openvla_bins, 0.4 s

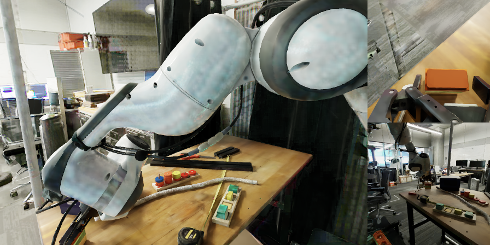R -310 307 541, -61 76 23, 5 -25 97, 76. Camera 471, -5 -97 -25

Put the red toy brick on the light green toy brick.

128 92 118 128 129 121 253
